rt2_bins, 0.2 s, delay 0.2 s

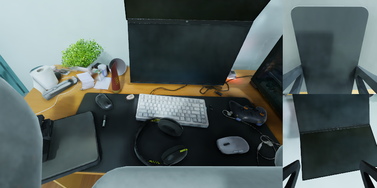R 243 -249 421, 92 14 -36, -10 99 13, 89. L 298 416 78, 2 0 -100, -30 95 -1, 74. Base. Camera 64 59 533, 72 0 -70, 0 -100 0

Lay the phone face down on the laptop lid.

0 128 128 128 128 128 128 2 122 141 127 129 129 131 163 128 128 128
